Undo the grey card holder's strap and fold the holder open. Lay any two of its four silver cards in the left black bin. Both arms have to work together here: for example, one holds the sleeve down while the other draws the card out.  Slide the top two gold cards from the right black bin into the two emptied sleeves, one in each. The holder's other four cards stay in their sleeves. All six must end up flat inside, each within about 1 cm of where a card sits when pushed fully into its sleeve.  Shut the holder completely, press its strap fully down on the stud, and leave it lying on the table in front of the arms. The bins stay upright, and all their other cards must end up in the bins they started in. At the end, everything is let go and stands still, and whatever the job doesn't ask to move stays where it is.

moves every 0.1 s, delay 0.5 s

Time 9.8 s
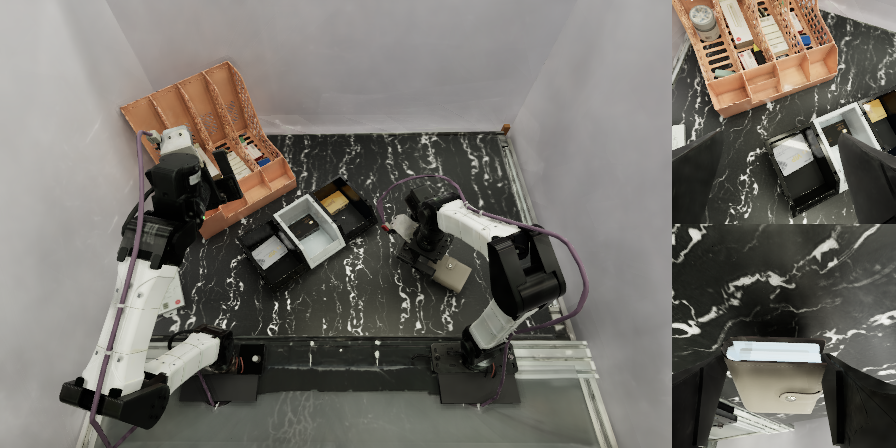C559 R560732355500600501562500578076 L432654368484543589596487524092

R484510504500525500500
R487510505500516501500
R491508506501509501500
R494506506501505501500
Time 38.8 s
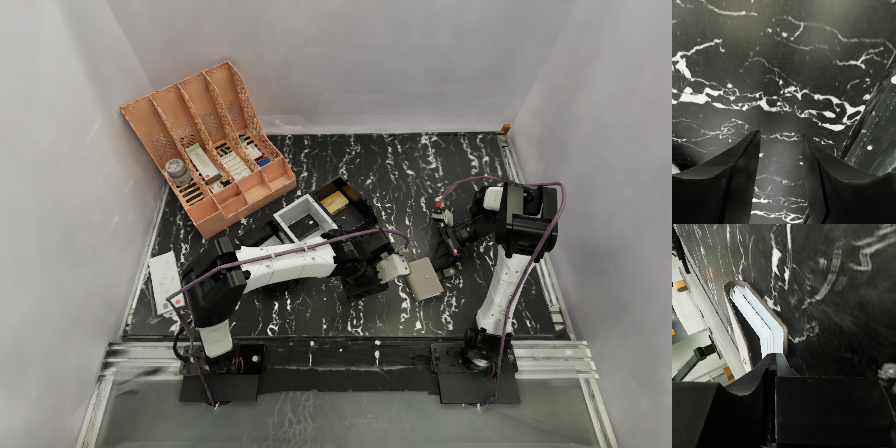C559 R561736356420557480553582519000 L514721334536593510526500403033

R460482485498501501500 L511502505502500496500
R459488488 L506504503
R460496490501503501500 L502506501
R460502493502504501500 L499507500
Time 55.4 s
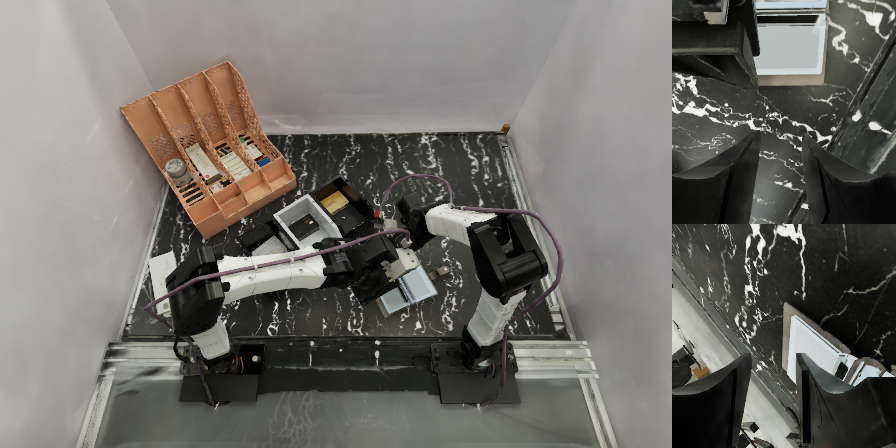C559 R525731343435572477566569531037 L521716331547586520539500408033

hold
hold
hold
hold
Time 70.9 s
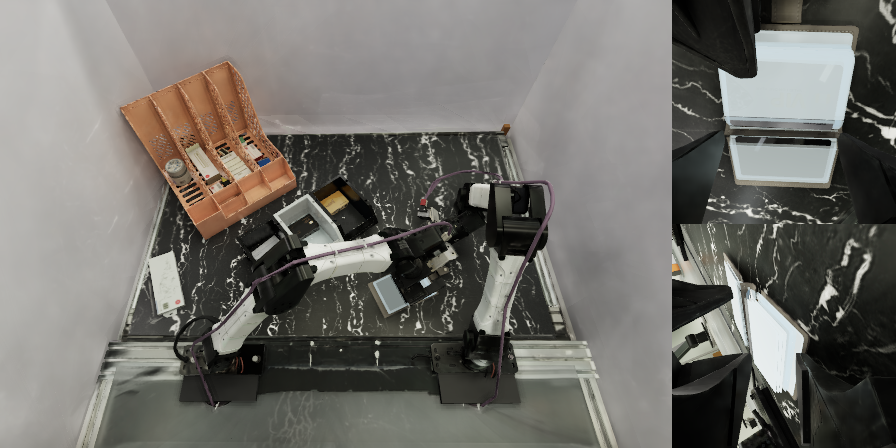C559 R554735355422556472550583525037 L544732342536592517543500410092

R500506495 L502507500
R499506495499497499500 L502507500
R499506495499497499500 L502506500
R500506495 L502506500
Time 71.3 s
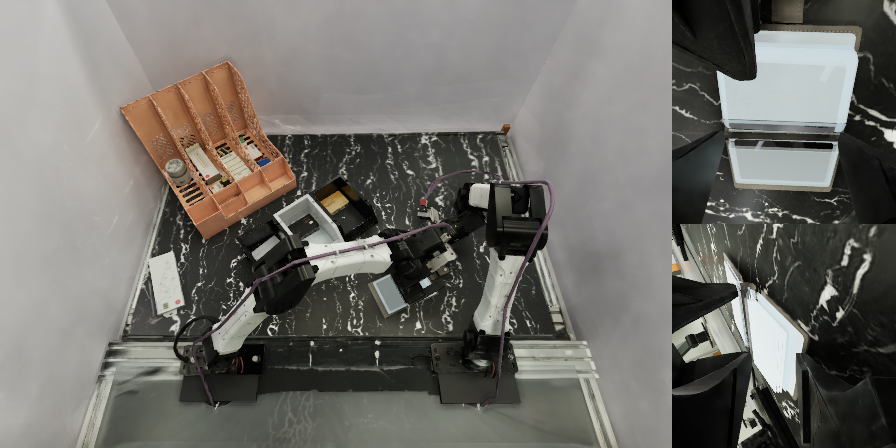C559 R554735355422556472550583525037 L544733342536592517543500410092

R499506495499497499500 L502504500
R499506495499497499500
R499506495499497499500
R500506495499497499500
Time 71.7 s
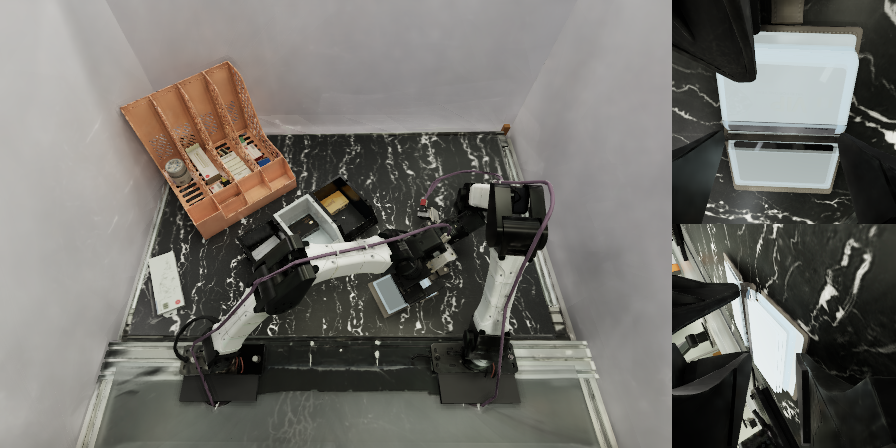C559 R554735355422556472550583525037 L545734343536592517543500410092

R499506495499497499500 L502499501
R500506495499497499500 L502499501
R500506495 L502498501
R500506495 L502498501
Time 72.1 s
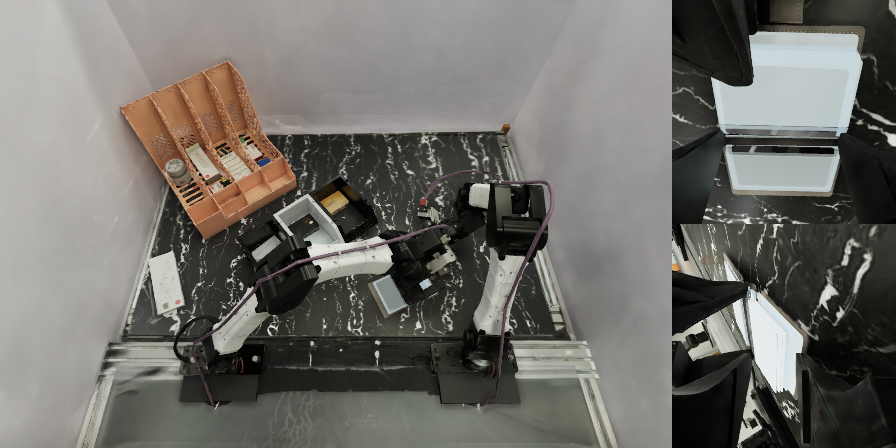C559 R554735355422556472550583525037 L545735342535592516542500409092

R500506495499497499500 L501498501
R499506495499497499500 L501498501
R500506495499497499500 L501498501
R500506495499497499500 L502499501
R500506495499497499500 L503499501
R499506495499497499500 L503499502
R499506495499497499500 L503499502
R500506495499497499500 L503499501
R500506495499497499500 L503499501
R499506495499497499500 L503499501
R499506495499497499500 L502499501
R500506495499497499500 L502499501
R500506495499497499500 L502499501
R500506495499497499500 L502499501
R500506495499497499500 L502499501
R499506495499497499500
R500506495499497499500
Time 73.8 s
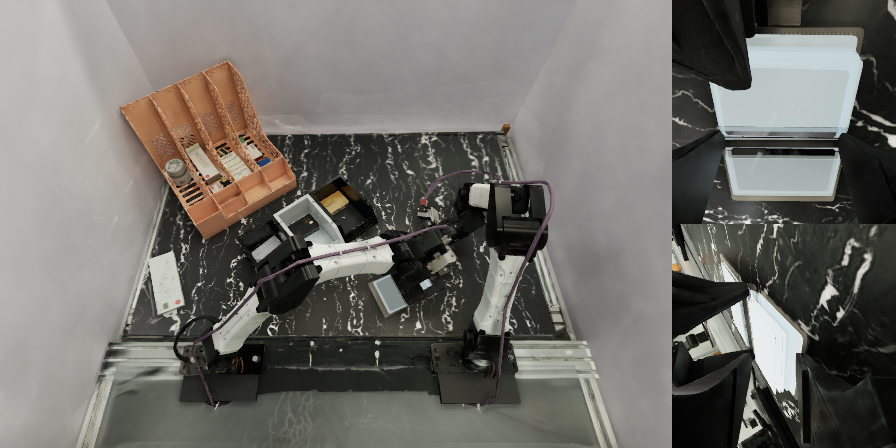C559 R554735355422556472550583525037 L545735342535592516542500409092

R500506495499497499500
R500506495499497499500
R500506495499497499500 L501499500500500499495
R500506495499497499500 L501499500500500499495
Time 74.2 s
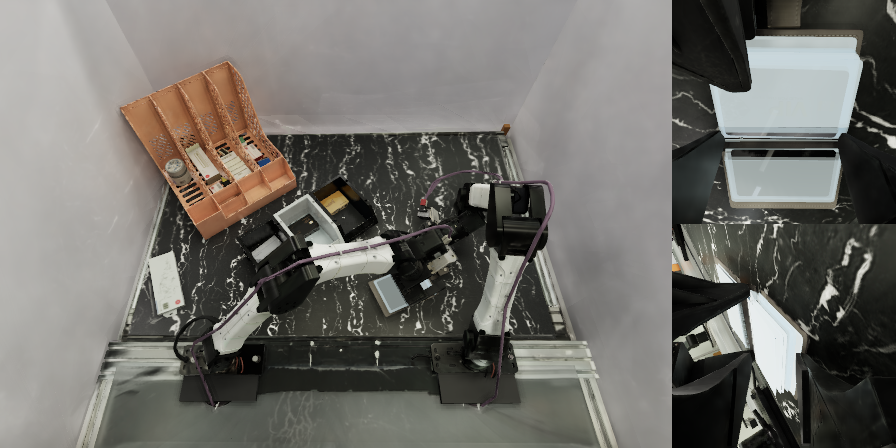C559 R554735355422556472550583525037 L545735342535592516542500409092

R500506495499497499500 L500499500501500499492
R500506495499497499500 L500499501501500500492
R500506495499497499500 L500499501501500500493
R500506495499497499500 L500499501501500500495
R500506495499497499500
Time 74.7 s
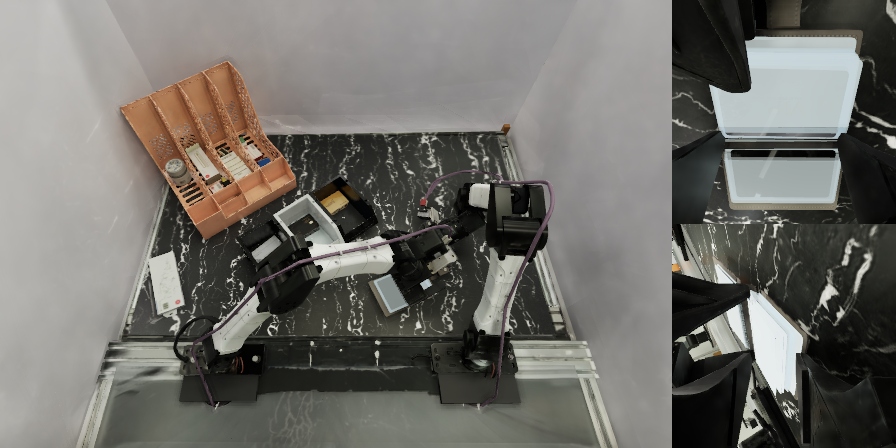C559 R554735355422556472550583525037 L545735342536592516541500409088

R500506495499497499500
R500506495499497499500 L500499501501500500506
R500506495499497499500 L500499501
R500506495499497499500
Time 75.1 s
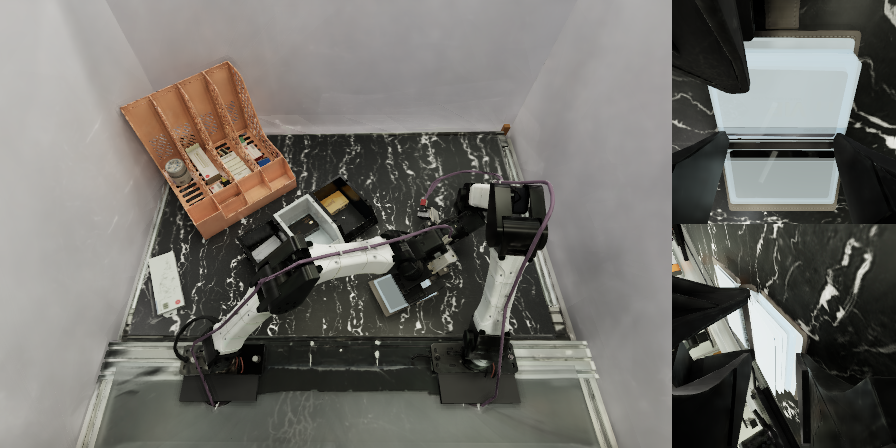C559 R554735355422556472550583525037 L545735342536592516541500409084

R500506495499497499500
R500506495499497499500
R500506495499497499500
R500506495499497499500
R499506495499497499500
R500506495499497499500
R500506495499497499500 L498500501
R500506495499497499500
R500506495499497499500 L498500501
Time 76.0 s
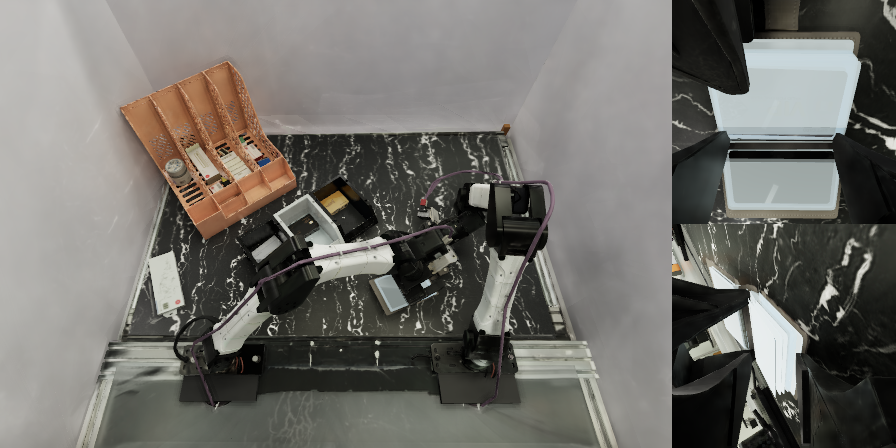C559 R554735355422556472550583525037 L546735342536592517541500409082

R500506495499497499500 L498500500
R500506495499497499500 L498500501
R500506495499497499500 L498500500
R500506495499497499500 L497500500
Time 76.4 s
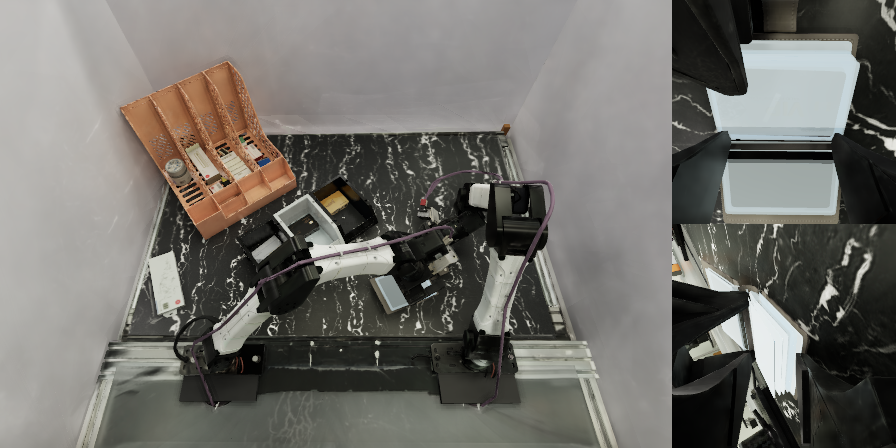C559 R554735355422556472550583525037 L546735342536592517541500409081

R499506495499497499500 L495500499499501500500
R500506495499497499500 L494500499499502500500
R500506495499497499500 L493500498499503500500
R500506495499497499500 L493500498499503501514
R500506495499497499500 L493500498499503502511
R500506495499497499500 L493500498499503502509
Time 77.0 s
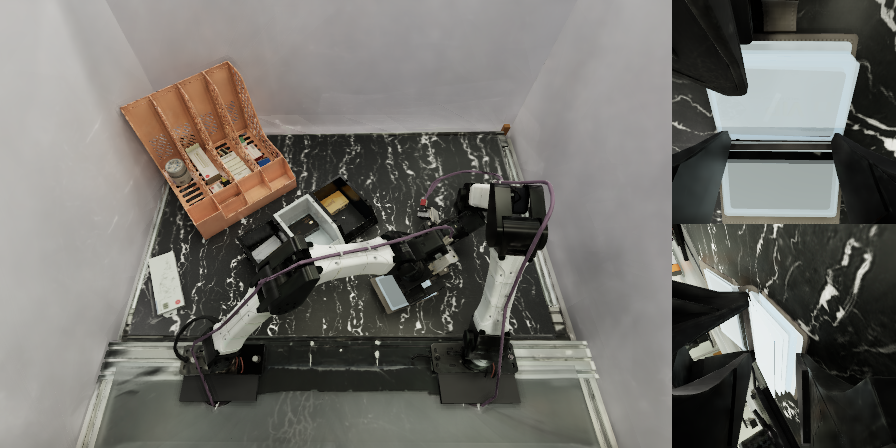C559 R554735355422556472550583525037 L546735342537592517541500409081

R500506495499497499500 L493500498499502502505
R500506495499497499500 L493500498499502502505
R500506495499497499500 L493500498499502502505
R500506495499497499500 L494500498499502502504
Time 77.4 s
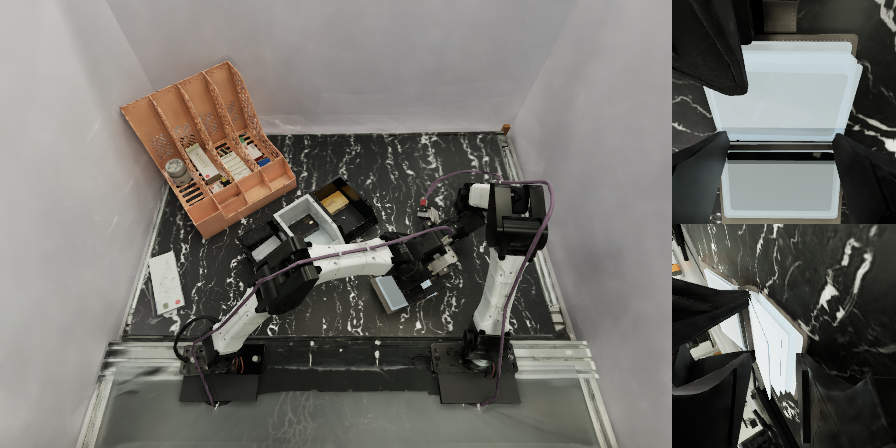C559 R554735355422555472550583525037 L546735342538591517541500409087

R500506495499497499500 L494500498499502503500
R500506495499497499500 L497500496
R500506495499497499500 L498499495
R500506495499497499500 L498499495
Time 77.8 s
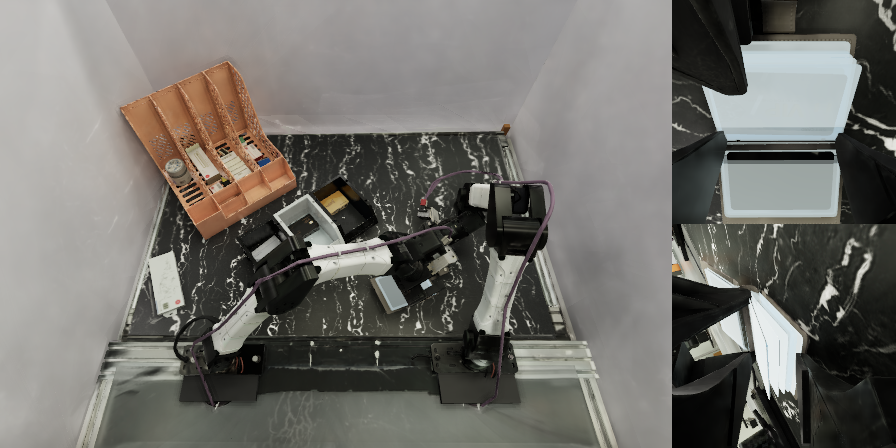C559 R554735355422555472550583525037 L546735342538591516540500408088

R500506495499497499500 L500498496
R500506495500497499500 L501498497
R500506495500497499500 L503497498
R500506495500497499500 L504497498
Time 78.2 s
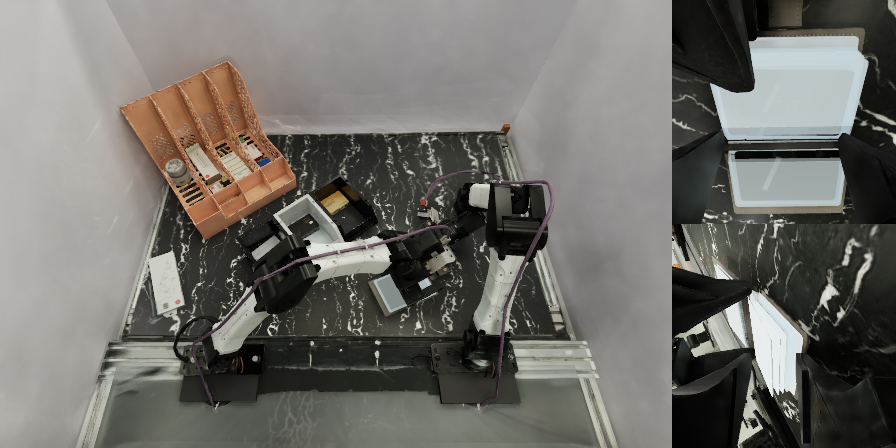C559 R554735355421555472550583525037 L544736343537591516539500408092

R500506496500497499500 L505497499
R501506496500497498500 L505498499
R501506496500497498500 L504498500
R501506496500497498500 L503500500
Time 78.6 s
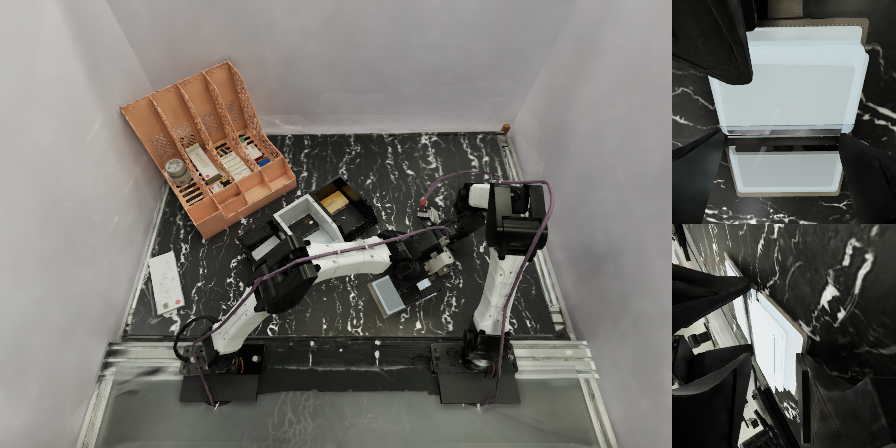C559 R554735355421555472549583524037 L543736342535592515539500408092

R501506496500497498500 L503500500
R501506496500497498500 L503500500
R501506496500497498500 L503500500
R501506496500497498500 L503500501
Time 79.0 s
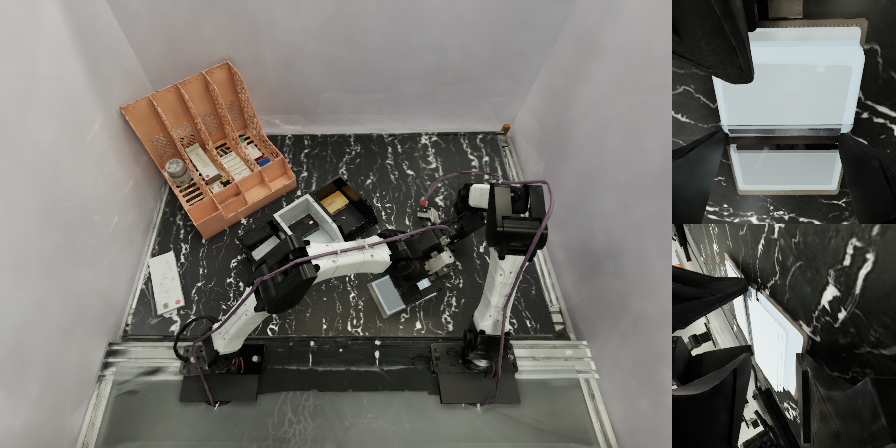C559 R554735355421555472549584524037 L543735342535592515539500408092

R501506496500497498500 L502500501
R501506496500497498500 L502500501
R501506496500497498500
R501506496500497498500
R501506496500497498500
R501502496500497498500 L501498500
R501498496500497498500 L501495500
R501495496500497498500 L501494499
R501491496500497498500 L500494499
R500492496500497499462 L498495497
R499492496499497500462 L497496496
R498492496499497500476 L497496496
R498493497499497501500 L497496496
R497494498 L497496497
R497494499499498502500 L497496497
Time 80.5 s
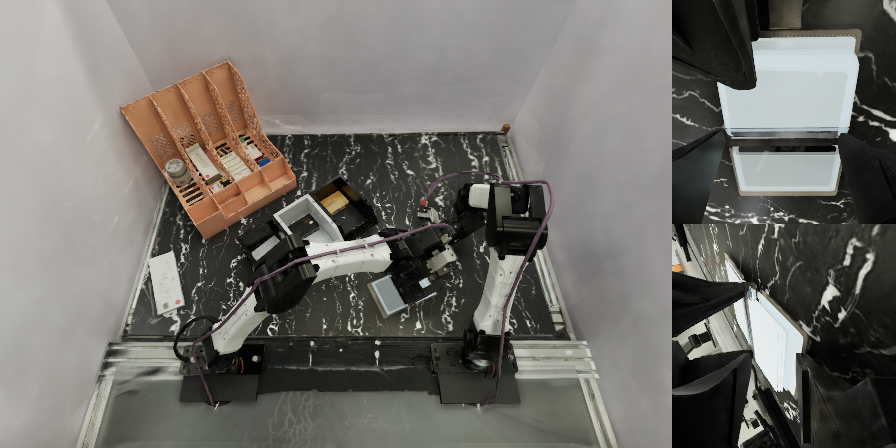C559 R554735355421555472549584524012 L545734343537592516539500408092

R497496500 L497496497
R498497500 L497497497
R499499501 L497497498
R499500502 L498497499
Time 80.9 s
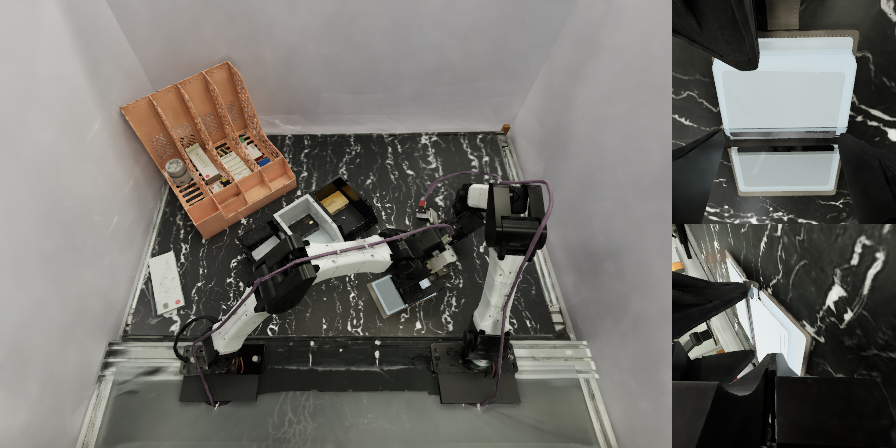C559 R553735354421554471549584524000 L545734343537592516538500408092

R499502502502498501500 L499496500
R500504503503498501500 L500496501
R500504503503498501500 L501496501
R500504503504498500500 L501498501
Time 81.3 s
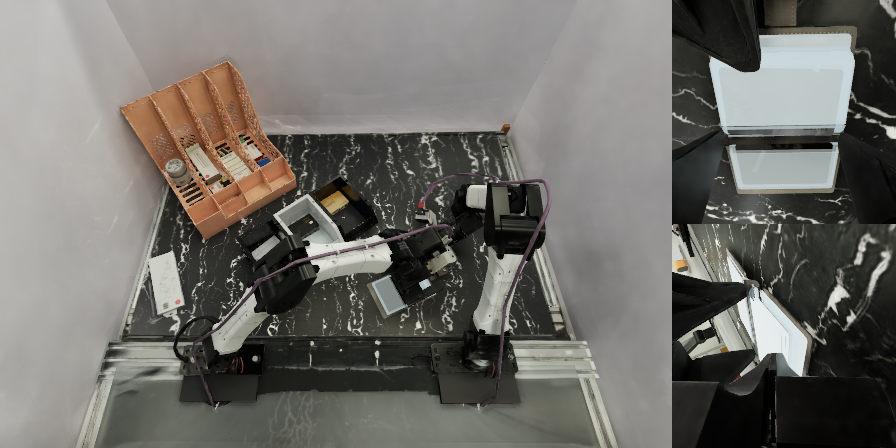C559 R553735353421553469549585522000 L544734342536592515539500408092

R501504504504498500500
R501504504505497500500
R502504504505497499500
R502504504505497499500
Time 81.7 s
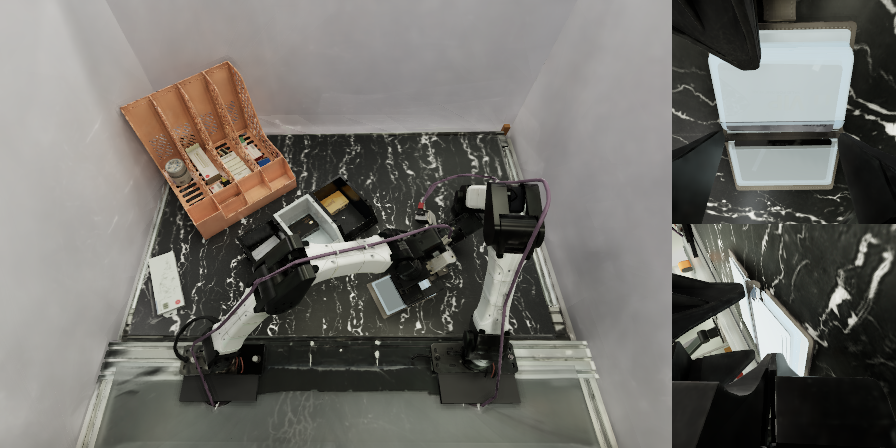C559 R552735353420552469548586520000 L544733342536592515539500408092

R502503504505497499500
R502503504505497499500
R502503504504498499500
R502503504504498499500
R502503504504498499500
R502503504503498499500
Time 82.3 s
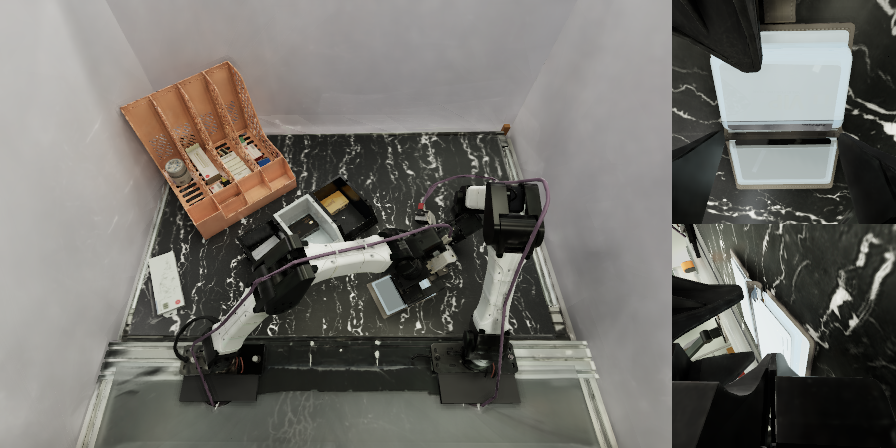C559 R552735353420551469547586520000 L544733342536592515539500408092

R501503504503499499500
R501503504 L500504500
R502503504 L499507500
R502504504 L499508501
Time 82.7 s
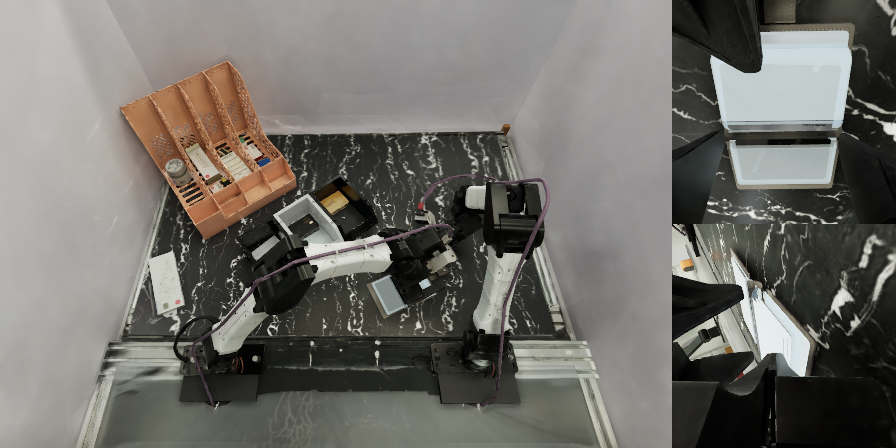C559 R552735353420551469546586521000 L544733342536592515539500408092

R502503504 L500508500
R502503504 L500509500
R502503504 L500510500
R502503504 L500511500
R501503504 L499511500
R502503504 L499511499
R501503503 L498511500
R501503503 L498511499
R501503503 L498511499
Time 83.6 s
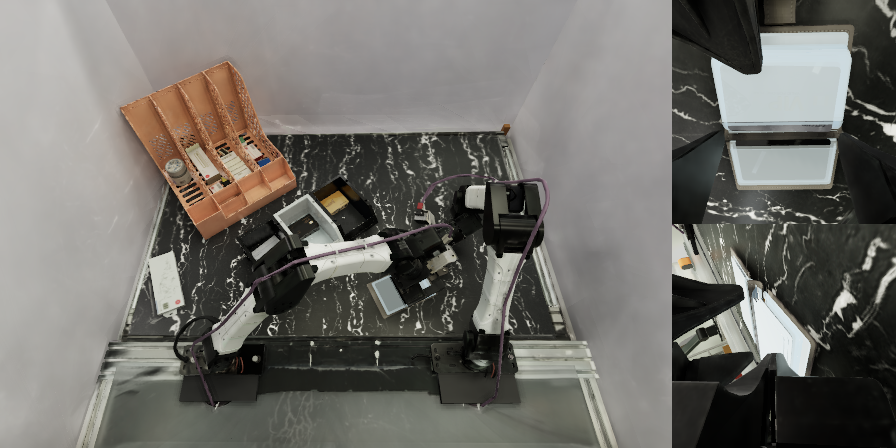C559 R552735353420551468546586522000 L544733342537592515539500408092

R501503503 L498511499
R501503503 L497510499
R501503503 L498508499
R501503503 L499506499
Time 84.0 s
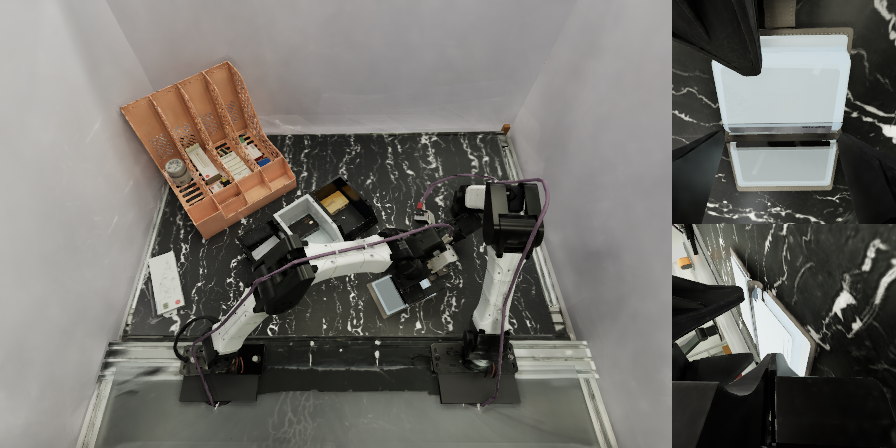C559 R552735353420551468546586522000 L545733342537592516539500408092

R501503503 L499506499
R501503503 L498505500
R501503503 L499504500
R501503503 L498504500
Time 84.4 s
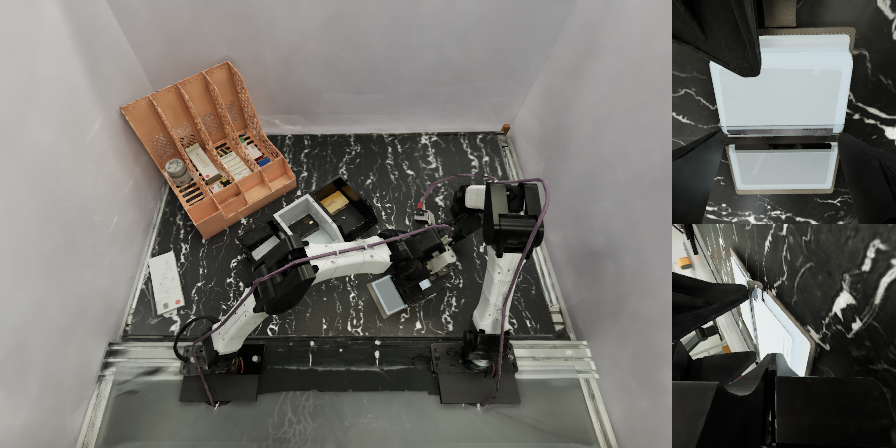C559 R552735353420551468546586522000 L545734342537592516539500408092

R501503503 L499504499
R501503503 L499504500
R501503503 L499503500
R501503503
R501503503
R501503503
R501503503
R501503503 L501500500
